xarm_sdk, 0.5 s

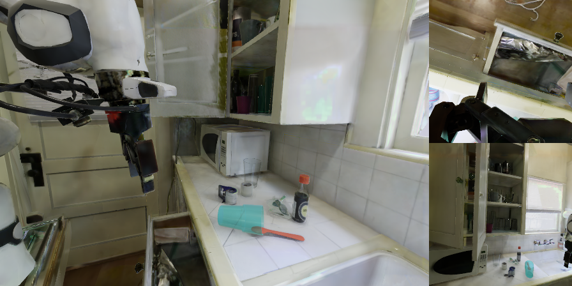R 301 -203 229, 9 3 -100, -6 100 3, 89. Camera 235 -569 386, 55 81 -19, 83 -56 1
arm.set_servo_cartesian([301.5, -202.8, 229.3, 178.4, 5.3, -176.6])
arm.set_gripper_position(850)

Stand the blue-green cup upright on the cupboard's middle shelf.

arm.set_servo_cartesian([354.9, -199.0, 218.2, 178.4, 4.1, -188.5])
